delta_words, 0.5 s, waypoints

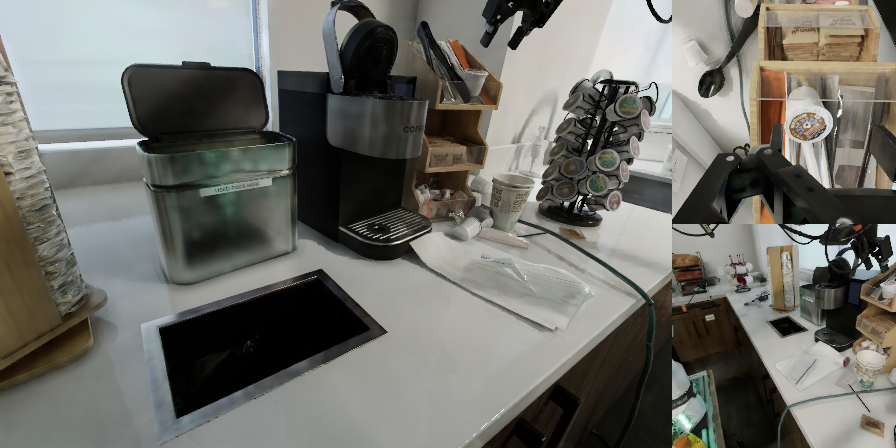R 314 -62 719, -17 86 49, -94 1 -34, 67. Camera 329, 2 42 91, 100 -4 0

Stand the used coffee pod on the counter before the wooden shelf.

R left 6 up 2 away 17 tipleft 1 open 1
